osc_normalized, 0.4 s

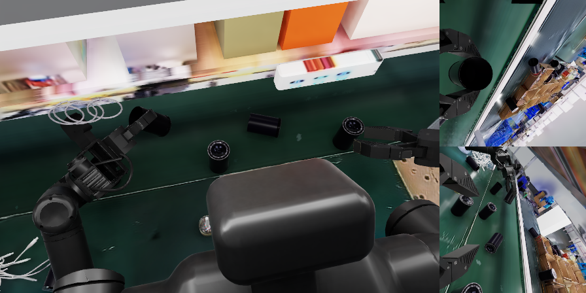R 289 -305 251, 55 71 -44, 50 -70 -51, 94. L 499 179 161, 75 -43 -50, -1 -77 64, 61. Camera 0 73 881, 46 -9 -88, -20 -98 0

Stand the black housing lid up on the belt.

[0.233, 0.618, 0.014, 0.266, 0.291, -0.224, -0.74, -0.144, -0.104, 0.205, -0.596, -0.040, 0.084, 0.45]
